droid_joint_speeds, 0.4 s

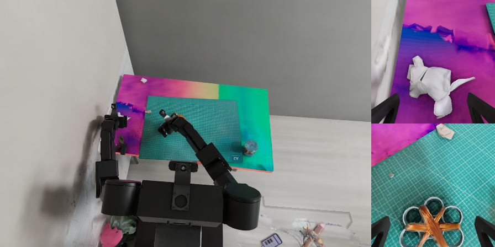R joints -38 -5 41 -63 -22 17 56, 516 133 49, 36 53 -77, 82 -57 0, 99. L joints 18 -24 9 80 23 -11 -57, 529 407 68, 71 1 -71, 1 -100 0, 78. Camera -159 -8 1228, 51 1 -86, 7 -100 2

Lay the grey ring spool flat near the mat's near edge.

[0.03, 0.03, 0.00, -0.05, 0.00, -0.02, 0.01, 0.01, 0.00, 0.00, 0.00, 0.00, 0.00, 0.00, 0.00, 0.20]
